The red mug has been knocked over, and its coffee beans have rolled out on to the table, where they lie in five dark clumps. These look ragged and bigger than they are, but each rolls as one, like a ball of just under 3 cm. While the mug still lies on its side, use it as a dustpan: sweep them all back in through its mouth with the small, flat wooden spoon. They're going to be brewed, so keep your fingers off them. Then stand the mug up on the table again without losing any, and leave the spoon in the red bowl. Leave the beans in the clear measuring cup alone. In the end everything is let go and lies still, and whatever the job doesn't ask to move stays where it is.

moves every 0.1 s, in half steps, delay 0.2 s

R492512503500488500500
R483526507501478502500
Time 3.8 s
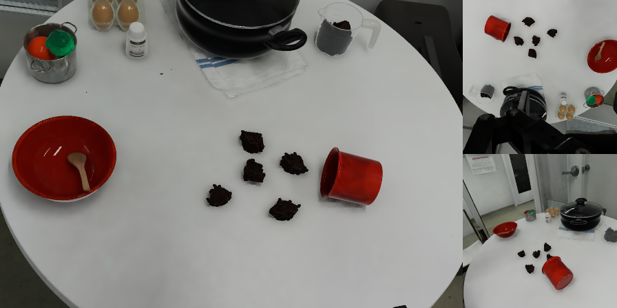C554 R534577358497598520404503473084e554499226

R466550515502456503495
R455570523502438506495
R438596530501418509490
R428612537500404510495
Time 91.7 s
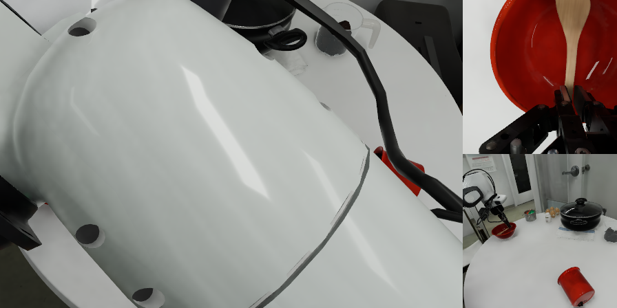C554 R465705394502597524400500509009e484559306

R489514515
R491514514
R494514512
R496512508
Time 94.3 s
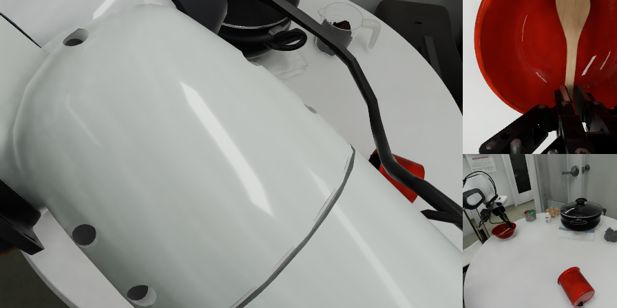C554 R464706396501596527400499509009e484562306

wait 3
R500500500500500500514
R500500500500500500512
R500500500500500500512
hold
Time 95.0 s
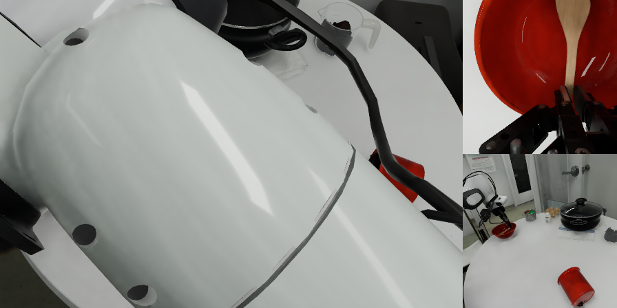C554 R464706396501596527400499509016e484562306

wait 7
R498478501
R498454501
R500412500
R503376498
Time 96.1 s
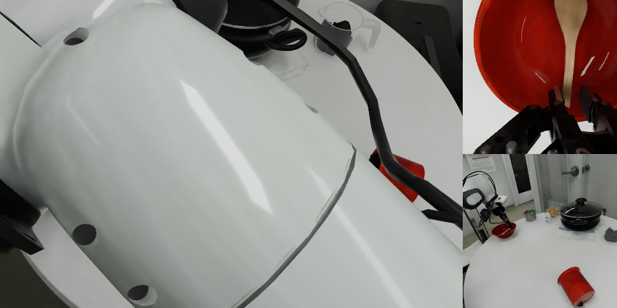C554 R463705396501596527400498509021e484560305

R533360491493512500506
R561358482488522501506
R615400478482544506518
R653442475480562510512
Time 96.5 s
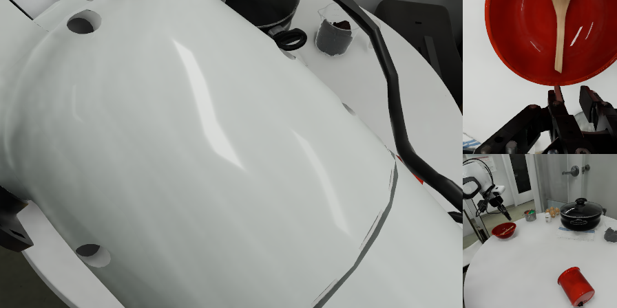C554 R465687398501596528401498512027e485549303

R677478475478572511523
R685496479478576511514
R680498482478578511525
R674496487479578513518
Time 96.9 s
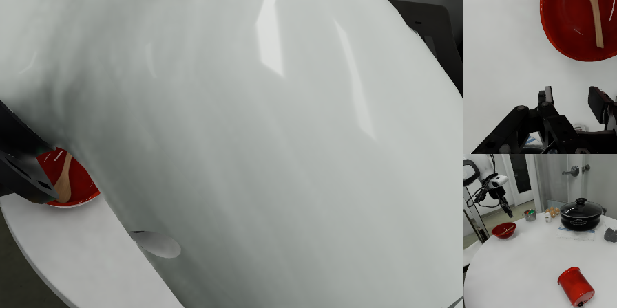C554 R489680396504598518410496543047e491538303

R668492489479578513523e574468550
R665490491481578514514e578472552
R666490493486576508519
R667488495490574500512
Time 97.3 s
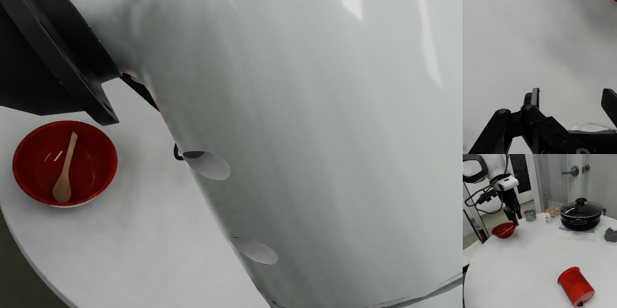C554 R517681394504600507433498574072e500535310

R665490496497568482507
R664494494501562467500
R668502496503558456500e465558510
R675508499503556446500e452584513
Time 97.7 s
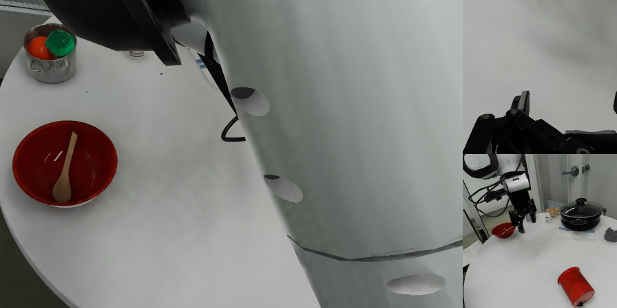C554 R544679393509600502463502593084e505535315

R683510503503554443500
R690508505504554440500
R693508510504552438500
R693506517504552438500
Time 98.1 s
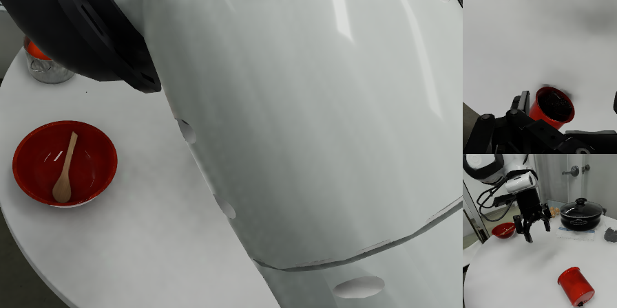C554 R570679390530595497492506599084e502543317

R677520522504546440500
R661536524503542446500
R610558526501526460500
R570572525500514473500
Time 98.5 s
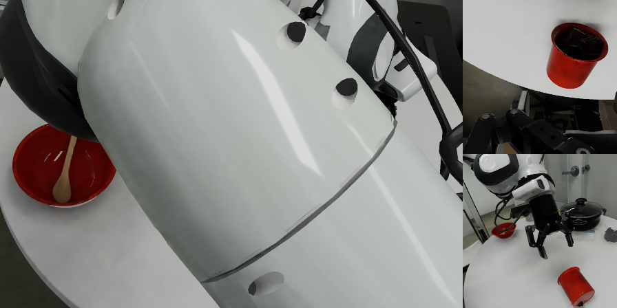C554 R595679388550586488519503598084e499559321

R538556525499506481500
R518536524499502488500e518546514
R508518524500502493500e515522511
R506508522
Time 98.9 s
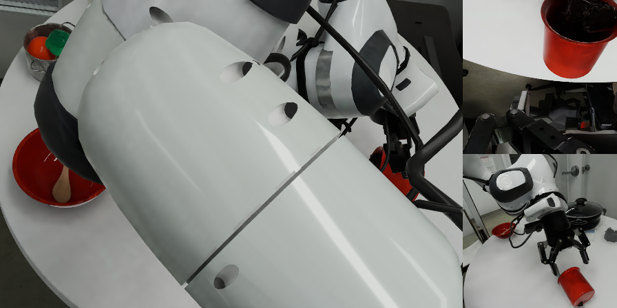C554 R603688388558580485524501597084e500572324

R507504520
R507504517
R507504512
R503506508
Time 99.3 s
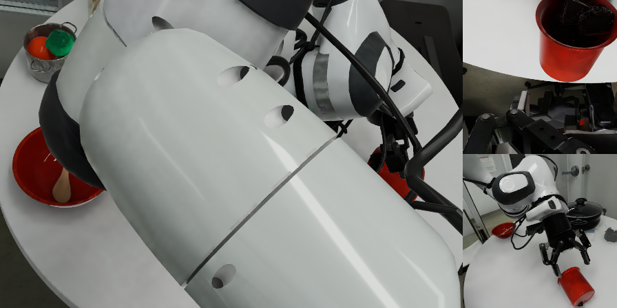C554 R603688390559579485524500597084e501573324

R501506504
R500504500
hold
hold
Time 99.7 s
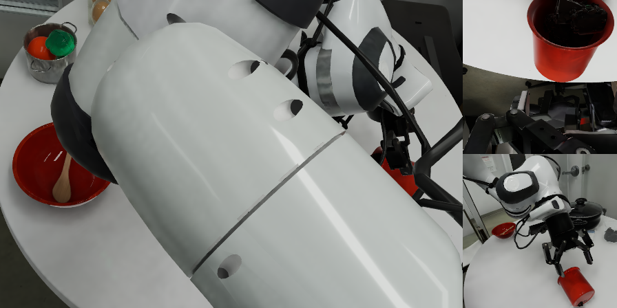C554 R604688391559579484525500597084e502573325

hold
hold
hold
hold
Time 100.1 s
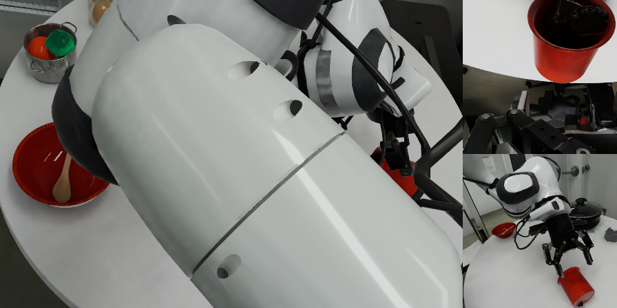C554 R604689391559579484525501597084e502575325

hold
R498516501
R500536503
R501552502
R504564502
R508550504
R509546509e527518517
R508540511e530510518
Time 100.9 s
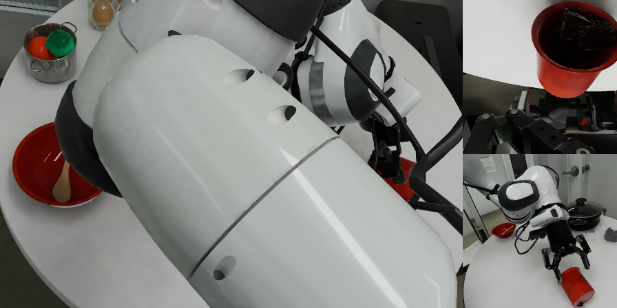C554 R603696390560578483525502597084e503578326

R505538514
R505528514
R505524514
R505524511
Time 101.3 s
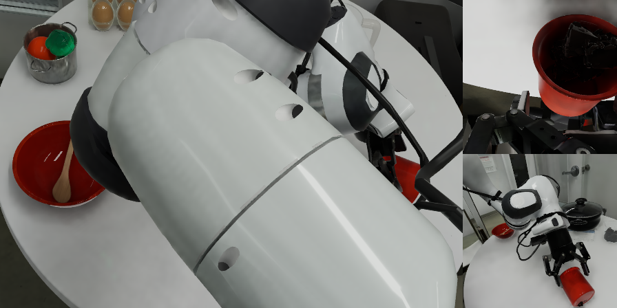C554 R603701390560578482526502597084e505581327

R505524511e522500514
R505526511e526498516
R505526511
R504522509
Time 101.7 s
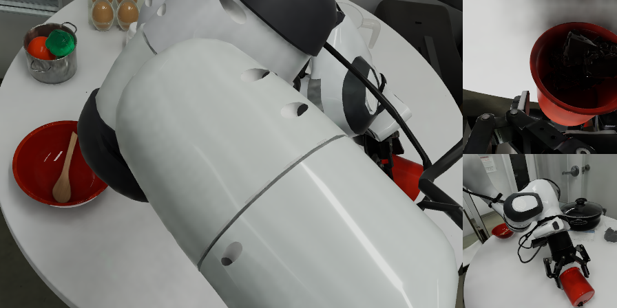C554 R603704390560578482526502597084e507582328

R503514510
R503510510
R503506510
R503506510
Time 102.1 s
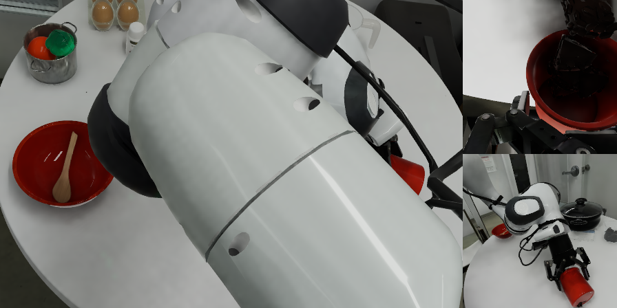C554 R603706390560578482526502597084e508582329

R504506509
R504506509
R503504508
R501502504
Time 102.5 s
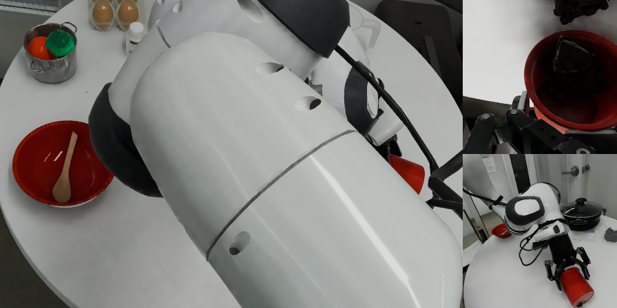C554 R604706391560578483525501597084e509582329

R500500503
hold
hold
hold
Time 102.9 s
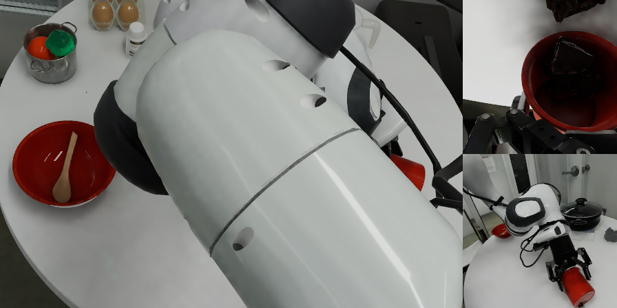C554 R604707391560579484525500597084e509582329

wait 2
R497478500
R497456500
R499430498
R498410494
R496390488
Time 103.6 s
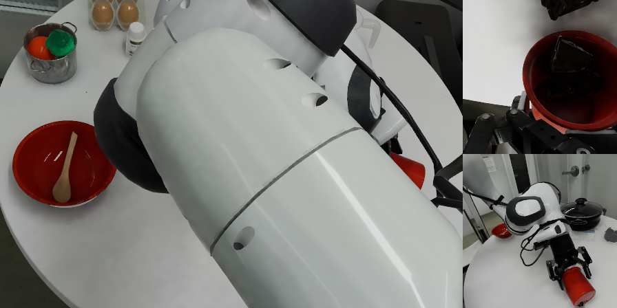C554 R604704393560579485525499597084e509580329

R491378481
R452378478492488513492
R414384474489478523492
R360418471488464538480
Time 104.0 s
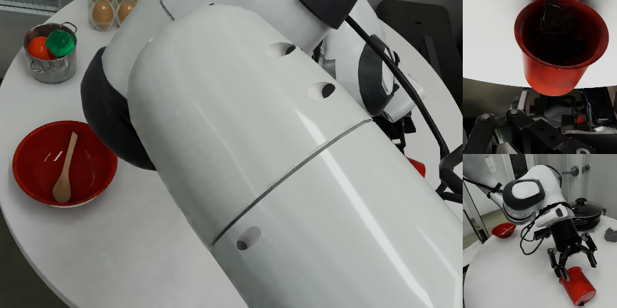C554 R605690395560579488524497597083e507570328

R323448471488454548487e505322452
R303472468488448555475e528326457
R298484467488446558485
R302484469489444560474
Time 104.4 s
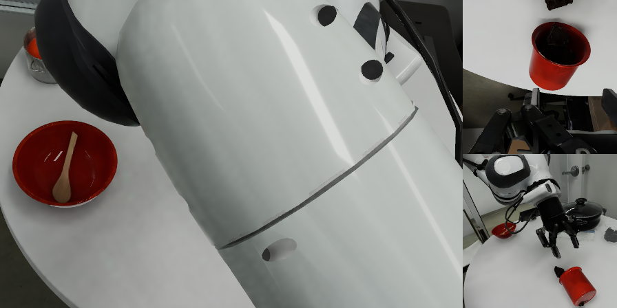C554 R583682396547588495504503600063e505552323

R307482473491444559482
R314482475492442558476
R316484476491442556486
R318488474495438541484
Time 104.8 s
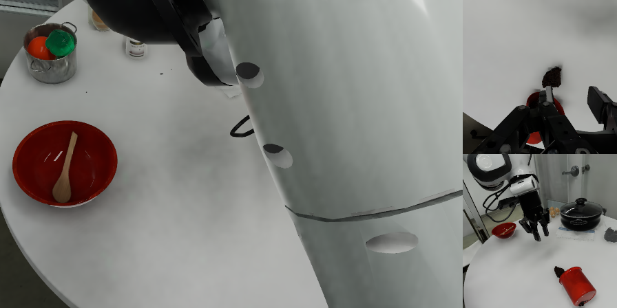C554 R552681395521598501475505597036e512535320

R321494475499434526493
R320502470503428508500
R319512466506424495500
R322516466509420489500
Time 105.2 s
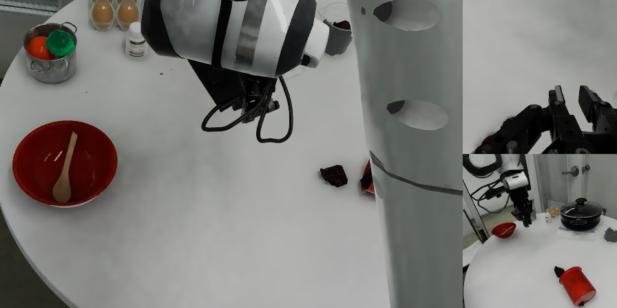C554 R523678397502600505445497583021e516528317

R326518468509420486500
R334522475510420483500
R338526485511420482500
R344540493513422481500
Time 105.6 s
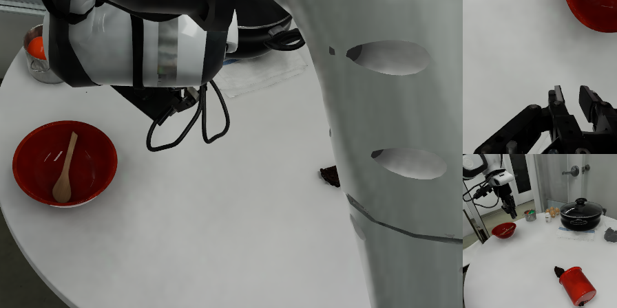C554 R492676394502599513417494555021e507528311

R347552498513422481500
R397602498510442483500e429602507
R444648501507462485500
R488662504503478488500
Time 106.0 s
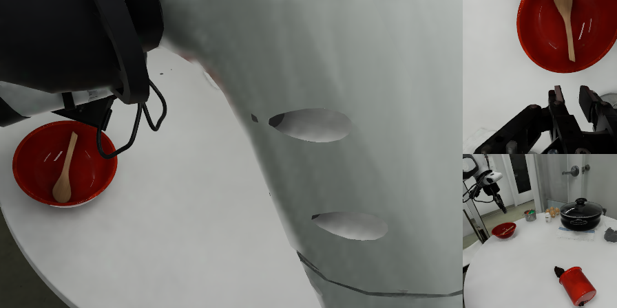C554 R466677393500598521402496521021e498534308

R512658506500488490500
R515616507500492493500
R511574505498494494500
R507544500498494494500
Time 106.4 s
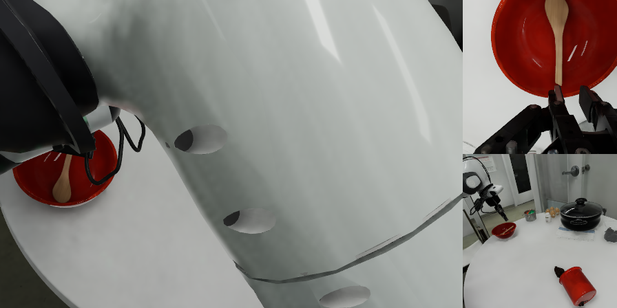C554 R463695393501597523401498514021e493546311

R505528496496494495500
R507524490496494495500
R512528486495494494500
R514528485495496494500
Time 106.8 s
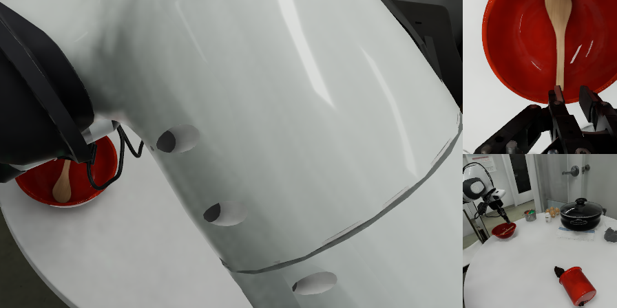C554 R463697395501597524401498513021e492551312

R511522487496498495500
R505512494
hold
R497496500
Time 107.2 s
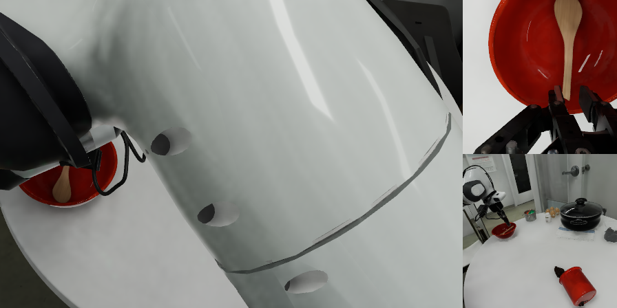C554 R465701393503597523401500511021e492552313

R497494500
R500496500
R502496499
R504496499
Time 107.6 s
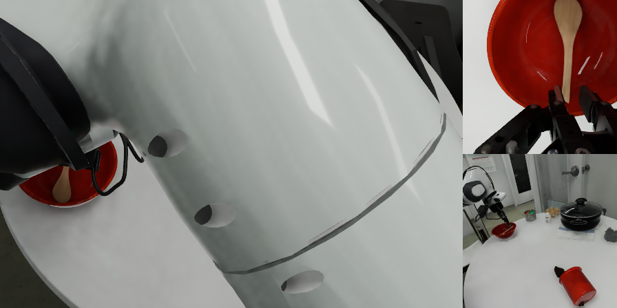C554 R464701393503597522401500511021e492553313

R504496499
R503498498
R503498498
hold
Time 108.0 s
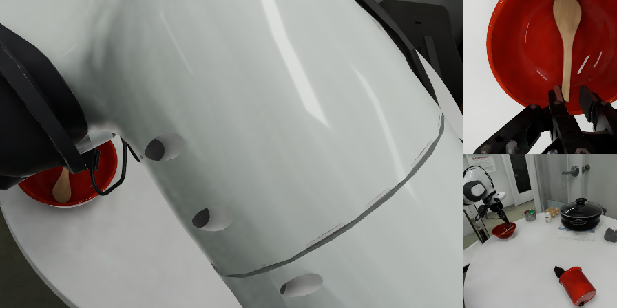C554 R464701393503597523401500512021e491553312

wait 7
R500502503
R499506506503498500500
R500508507
R500512510503496500500
R499518513
R499520513
R501524514
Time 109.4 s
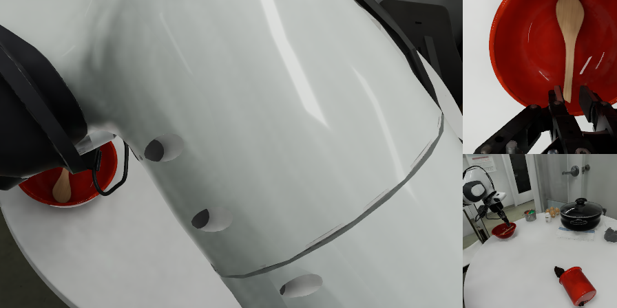C554 R464701393503597522401501511021e491553312

R499528516
R497528520
R495530521
R495532524
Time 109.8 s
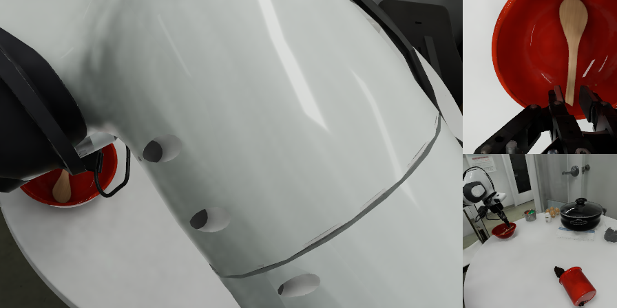C554 R465702393504597522401502510021e491554313

R494530522
R492532523
R492532523
R492530523
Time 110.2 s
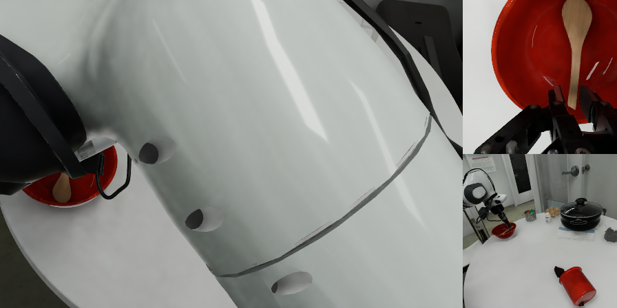C554 R466704393504597522401502510021e491555313

R491526521
R490522520
R491518519
R490518517
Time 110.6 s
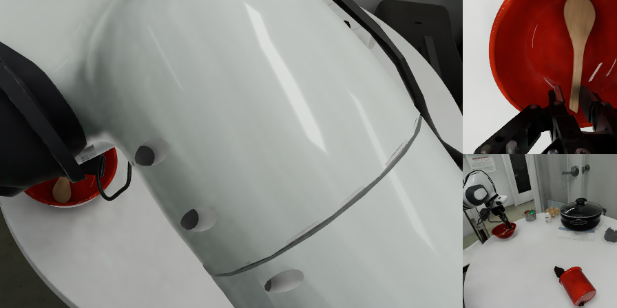C554 R466706394505597522401502510021e491557313

R490516517
R492516516
R493514510
R496508505
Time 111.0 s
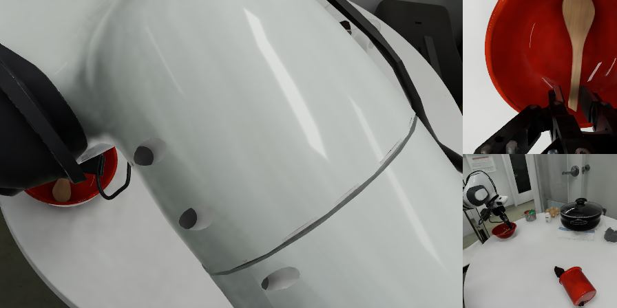C554 R465707395504597523401501510021e491559314

R500508500
hold
R499496498
R497492500
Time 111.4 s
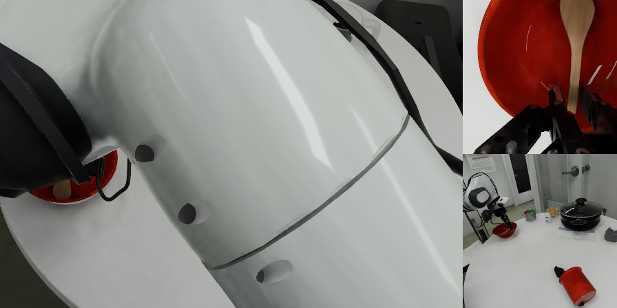C554 R465709396503597524401500510021e491560315

R499492498
R500492497
R502494496
R502494496
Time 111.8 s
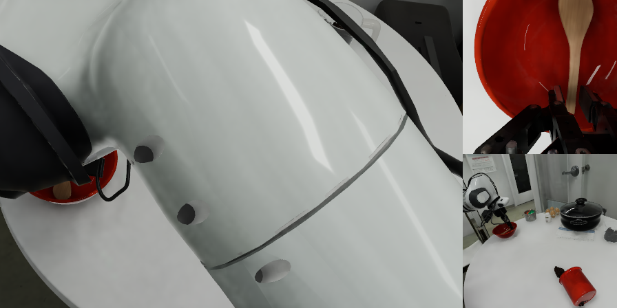C554 R464709396502597524400500510021e491561315

R502494496
R503494498
R503494498
R503494498
R504496495
R504498495
R504498495
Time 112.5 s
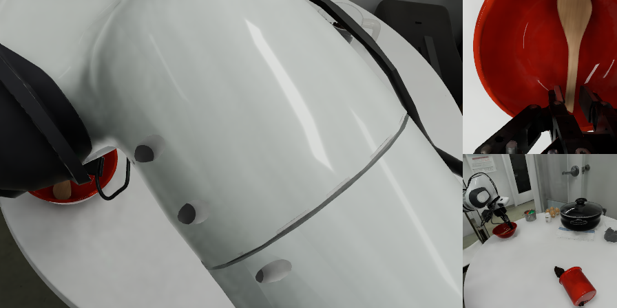C554 R464708396502597524400500509021e492560315

R503500498
hold
hold
hold
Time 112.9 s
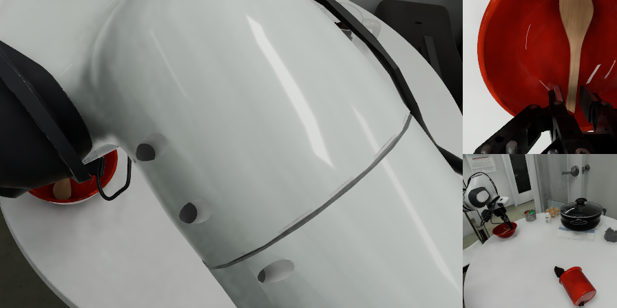C554 R464708396503597524400500510021e492560315

R500500500500500500480
R500500500500500500480
R500500500500500500482
R500500500500500500491
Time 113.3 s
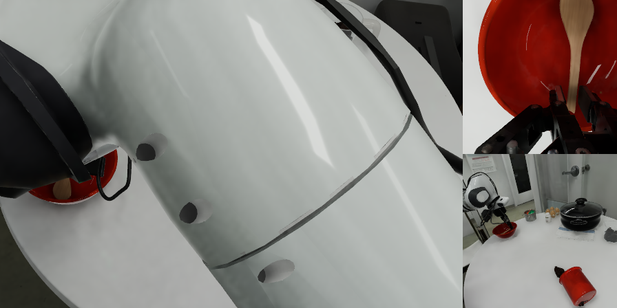C554 R465708396503597524400500510010e492560315

R500500500500500500491
R500500500500500500491
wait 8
R500500497500502490491
R499500496499504481491
R498498494500504473491
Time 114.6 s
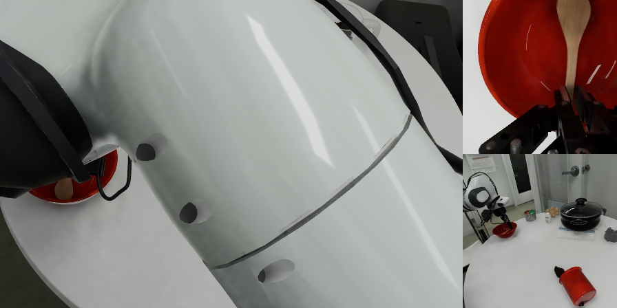C554 R465708396503597524400501509009e490560314

R490496497502506472491
R488488501503504480491
R491480509504502492491
R497458512505498506491
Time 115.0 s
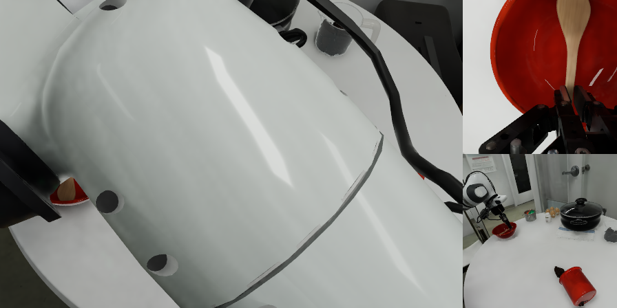C554 R465705393516596521402513511009e487559309

R502432513503496518491
R501416509502496523491
R498412501500494527491
R495436494500494520491
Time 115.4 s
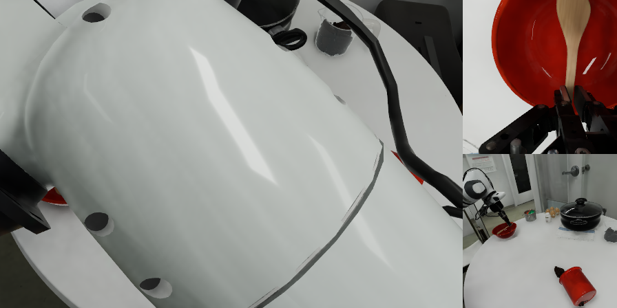C554 R465699396512596524401509511009e487554308

R496460491499494513491
R493484490500494507491
R491498491501496504491
R492504496502496503491
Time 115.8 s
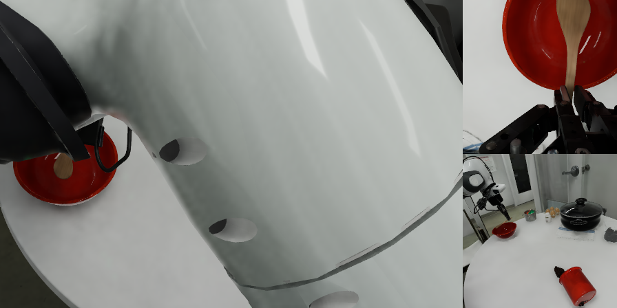C554 R466690395505597523401502510009e492546310

R493502500502496503491
R495502504
R496502505
R498500504
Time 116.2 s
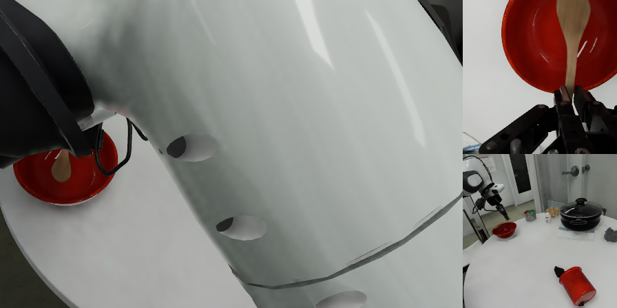C554 R465691394504597523400502509009e493545310

R498500504
hold
hold
hold
